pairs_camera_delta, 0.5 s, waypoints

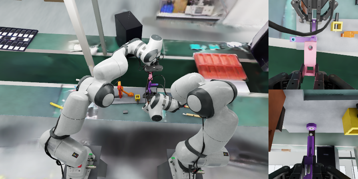R 130 15 1246, -4 -48 87, -100 2 -4, 15. L 130 -131 1187, -2 53 85, -100 3 -4, 24. Camera 1185, 2 -53 -85

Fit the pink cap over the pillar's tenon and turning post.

R: position x=+0 y=+2 z=+15 rotation rx=-0.4 ry=-0.3 rz=-0.6 grip=-15 | L: rotation rx=+0.1 ry=-0.1 rz=+0.4 grip=-24
